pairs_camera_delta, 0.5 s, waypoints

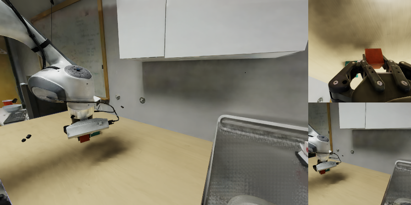R -336 164 567, -30 76 58, -80 14 -59, 40. Camera 365, 2 -97 -24

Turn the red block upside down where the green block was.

position x=+36 y=+25 z=+15 rotation rx=+9.7 ry=-3.2 rz=+7.1 grip=-40
